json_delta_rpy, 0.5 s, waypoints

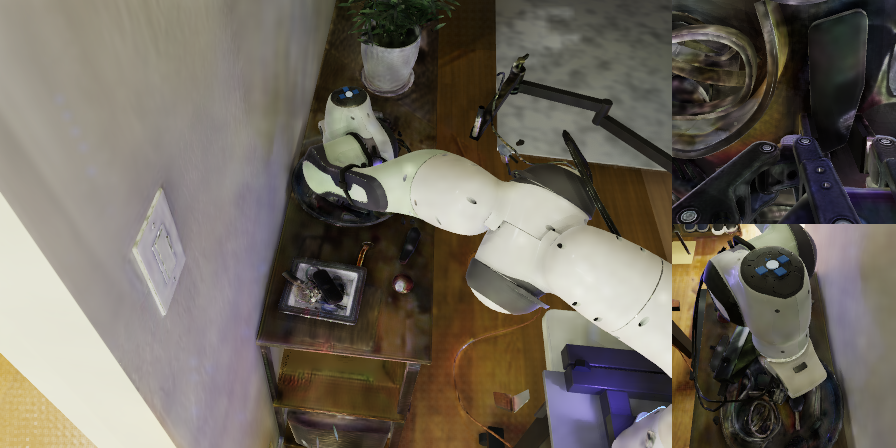R 580 -560 32, 3 -14 -99, 33 94 -12, 26. Camera 489 334 1046, 7 -62 -78, -99 -12 0

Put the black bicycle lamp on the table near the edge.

{"arm": {"position": {"x": -4.9, "y": 7.5, "z": 64.0}, "rotation": {"roll": 0.5, "pitch": 0.8, "yaw": -0.1}, "grip": 0.00}}
